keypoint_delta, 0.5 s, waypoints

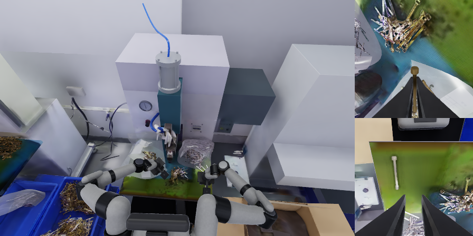R 162 1099 465, -13 99 0, -99 -13 8, 24. L -108 1101 566, 35 91 21, -67 40 -63, 5. Camera 1201, 0 72 69, 100 0 0

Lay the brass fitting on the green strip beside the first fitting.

R452481514409489509412452509 L518504460553480476552477456
